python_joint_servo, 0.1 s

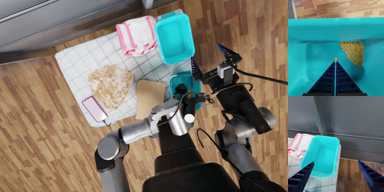R joints -10 -8 -6 -139 -15 87 -93, 434 -220 217, 80 13 -58, 16 -99 1, 103. L joints -61 15 -71 -90 55 70 103, 243 -136 38, -6 -37 -93, -99 16 0, 5. Camera 548 -12 811, -33 10 -94, -31 -95 1
right.servo_j([-0.167, -0.145, -0.108, -2.430, -0.261, 1.515, -1.619])
right.gripper.move(0.103)
left.servo_j([-1.065, 0.253, -1.231, -1.578, 0.962, 1.216, 1.806])
left.gripper.move(0.005)

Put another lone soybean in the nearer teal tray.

left.servo_j([-1.085, 0.253, -1.267, -1.561, 0.975, 1.179, 1.794])
left.gripper.move(0.000)
